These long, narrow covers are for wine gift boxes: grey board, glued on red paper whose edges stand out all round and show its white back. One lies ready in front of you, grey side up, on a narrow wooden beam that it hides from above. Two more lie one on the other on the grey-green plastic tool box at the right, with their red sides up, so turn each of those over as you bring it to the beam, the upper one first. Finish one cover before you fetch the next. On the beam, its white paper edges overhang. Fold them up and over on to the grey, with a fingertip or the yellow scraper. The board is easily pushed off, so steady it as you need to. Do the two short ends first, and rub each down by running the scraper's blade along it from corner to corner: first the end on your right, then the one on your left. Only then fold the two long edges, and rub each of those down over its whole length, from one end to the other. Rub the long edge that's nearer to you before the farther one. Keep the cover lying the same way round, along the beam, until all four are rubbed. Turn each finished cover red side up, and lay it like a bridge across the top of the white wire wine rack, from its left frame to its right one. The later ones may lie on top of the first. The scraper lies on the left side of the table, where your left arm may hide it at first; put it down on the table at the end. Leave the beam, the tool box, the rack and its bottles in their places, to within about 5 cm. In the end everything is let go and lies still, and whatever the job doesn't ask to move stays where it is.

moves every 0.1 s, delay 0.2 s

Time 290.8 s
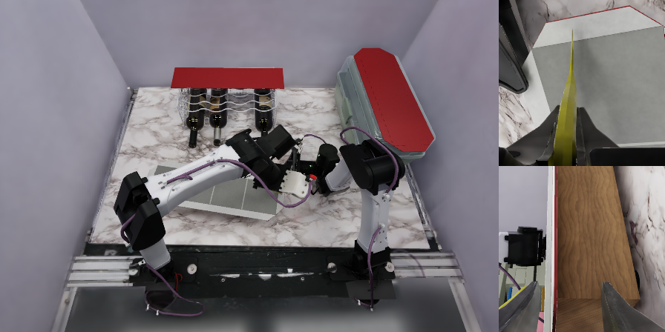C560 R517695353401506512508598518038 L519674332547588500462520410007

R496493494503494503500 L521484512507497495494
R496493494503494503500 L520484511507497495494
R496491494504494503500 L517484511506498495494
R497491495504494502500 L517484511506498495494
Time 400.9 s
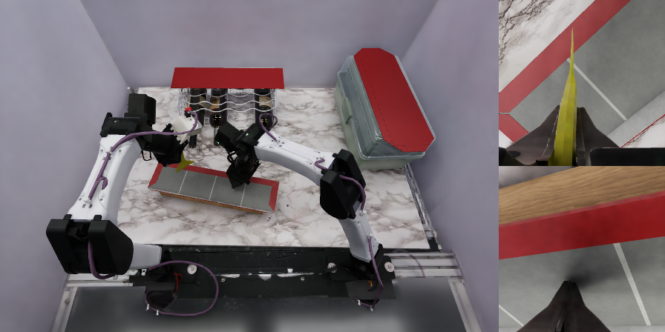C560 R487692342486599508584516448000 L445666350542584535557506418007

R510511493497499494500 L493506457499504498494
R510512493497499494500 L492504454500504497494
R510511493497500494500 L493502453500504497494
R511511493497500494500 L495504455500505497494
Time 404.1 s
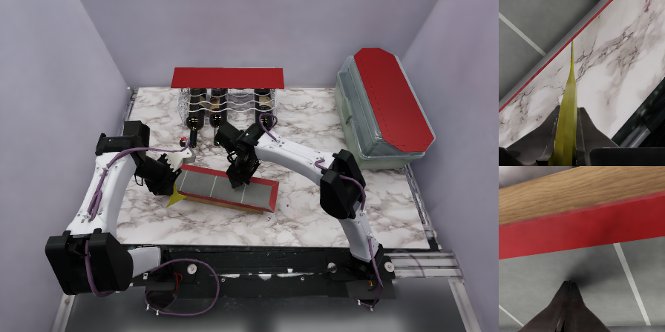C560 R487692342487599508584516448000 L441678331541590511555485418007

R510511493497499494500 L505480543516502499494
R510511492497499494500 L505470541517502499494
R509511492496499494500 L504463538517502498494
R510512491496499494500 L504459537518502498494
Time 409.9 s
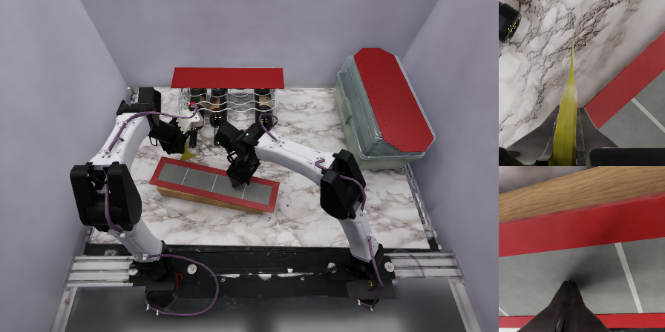C560 R488692343487599510584516448000 L443680371546584527549501413007

R509511491496499495500 L500462496497498500494
R509511491496499495500 L499475490495498500494
R509511491496499495500 L499488488494498500494
R509511491496499495500 L499500488493498500494
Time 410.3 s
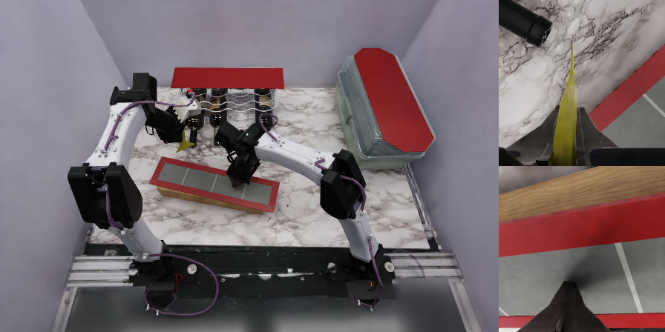C560 R488692343487599510584516448000 L443668375546583531549505413007

R509511491496499495500 L499503490494498500494
R509511491496499495500 L499502493496498500494
R509511491496499495500 L499500496
R509511491496499495500 L499499498
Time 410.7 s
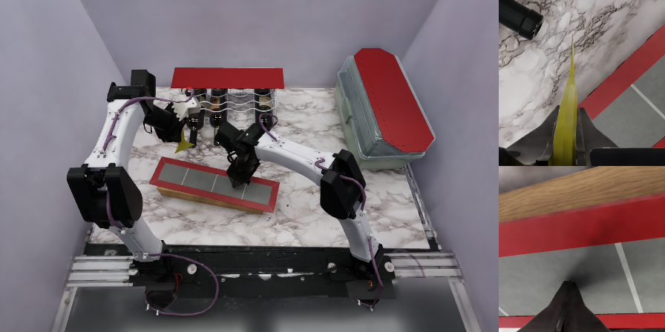C560 R488692343487599510584516448000 L443668373546584527550501413007

R509511491496499495500 L499498499
R509511491496499495500
R509511491496499495500 L499498501
R509511491496499495500 L499498501
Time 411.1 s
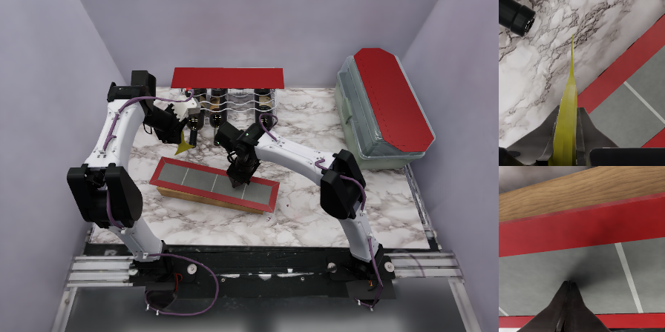C560 R488692343487599510584516448000 L444668372546585526551499414007

R509511491496499495500 L499498501
R509511491496499495500 L499498501
R509511491496499495500 L499498501
R509511491496499495500 L499498501
R509511491496499495500 L499498501
R512506488495499493500 L499498501
R516500486493499492500
R517492485493498492500
R517485484493497492500
R511470489497495499514
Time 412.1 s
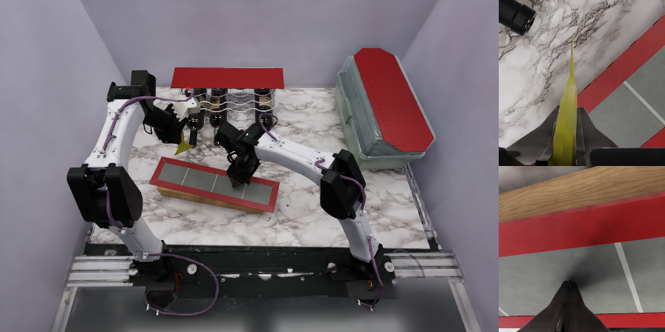C560 R489692342489599508584514447000 L443668372546585527551499414007

R502456497502495508506
R494454504505496513505
R491448510510495523500
R492441513513494531500
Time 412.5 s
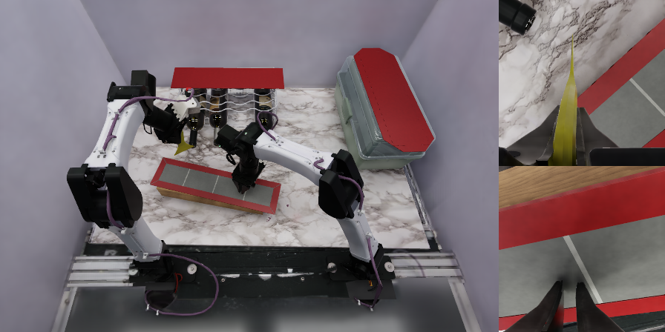C560 R494692338499600501587502450003 L443668372546585527551500414007

R499441512515493537508
R498441518518493543508
R500447520519493544511 L502499496500499499494
R499450519519491544506 L505498490499497498494
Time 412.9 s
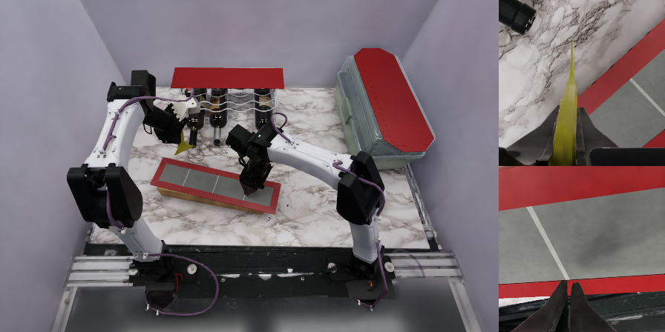C560 R501687334484599504588516455009 L443668372546585527551500414007

R497451518520490544510 L510497478498492496494
R497449518521489545506 L515498465495487493494
R498448517522489544510 L519501455493483491494
R498446517523489543506 L523501454492482490494
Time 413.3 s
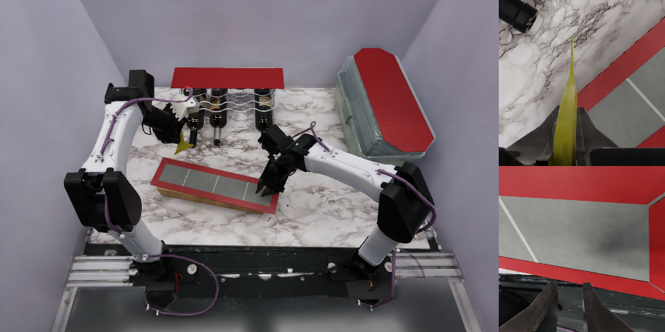C560 R509686333460591509583540460019 L444666368546584530556500417007

R491447518521490537500 L519504467493486491494
R493447516522490536506 L519505468492485491494
R497447515522489537506 L519508467491484491494
R499450513521491533500 L517511470491486492494
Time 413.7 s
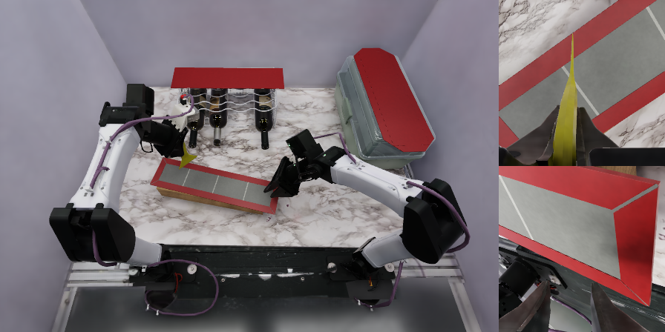C560 R514684334440579512572560467026 L449662356547581536567493426007

R503447512522491534506 L518507466492485492494
R503445512525489535505 L517505467493483491494
R502448510523490531500 L515509472492486493494
R507448511523491532506 L516508469491485492494
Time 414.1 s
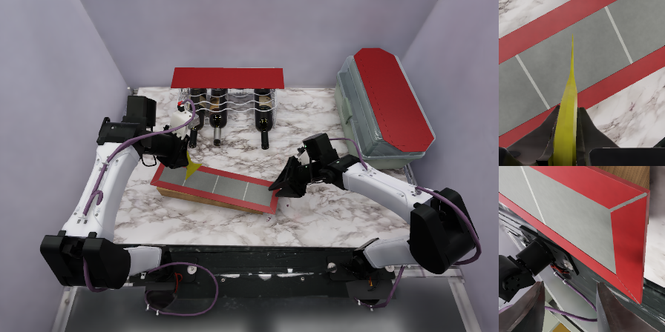C560 R518683333425565514560575471035 L454662346549579538575485436007

R508446508524490534506 L517507469491484492494
R507449506523490530505 L515512473491486494494
R512449507525490531506 L521510474492487495494
R513447506528489532506 L527509479492488496494
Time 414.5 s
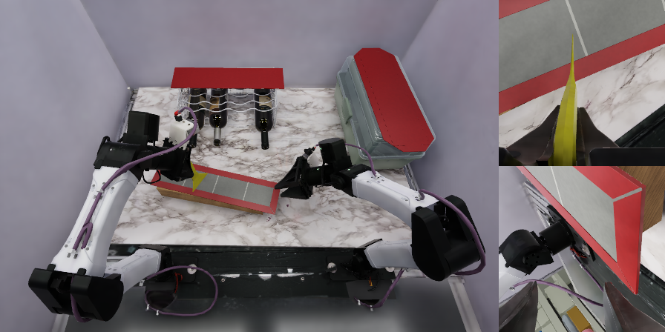C560 R524681334414549516544586474040 L459660335550576541581477446007

R517459504528489531508 L536512482492490497494
R520470505527490527500 L540513487493491498494
R512472503526489521500 L530512496495491500494
R508484504524490516500 L530512500496491500494
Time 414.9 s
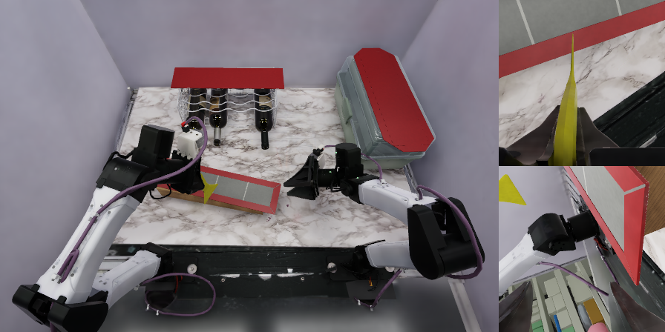C560 R529680335406529518526595482049 L469659327552576540581472449007

R505494504524490513500 L532513502497491501494
R504497505522492510500 L529513503497493502494
R502501506518492509500 L535512501497494502494
R499499508518493508500 L537510502498493501494
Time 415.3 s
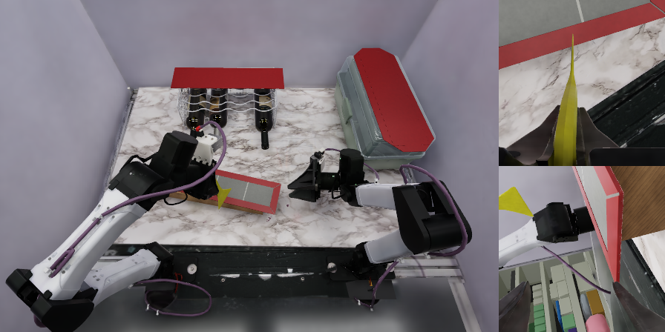C560 R530687334403521515519597485049 L480660323551576540582470451007

R499493509519493508500 L532507504500494501494
R499491508516494507500 L538502503501495499494
R499484508516494507500 L540500504502494499494
R499481508516495507500 L535499505502494499494
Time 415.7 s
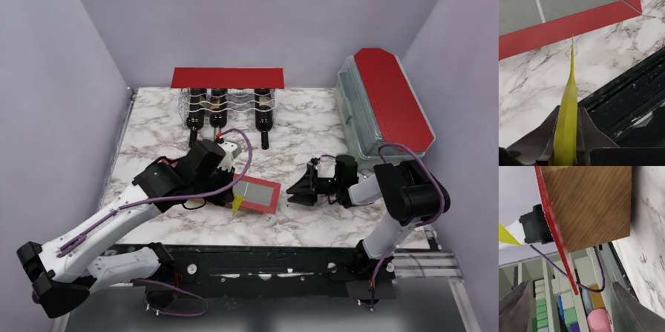C560 R530694335403521513518597484049 L489662320550578537583470453007

R496479509515494507500 L539501502501495499494
R493476510515494508500 L538502503501494500494
R494475510515494508500 L532502504502495500494
R487474511515492509500 L528503504502496500494
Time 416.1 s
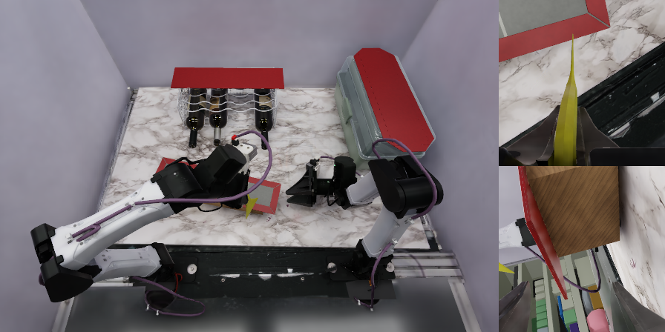C560 R530696335403520513518597484049 L499661319549578538584470454007

R483473514516490509500 L521504505502496500494
R477472515517488510500 L515503506502496500494
R477472516517488510500 L513503505502497500494
R483472514517490510500 L509504506501497500494
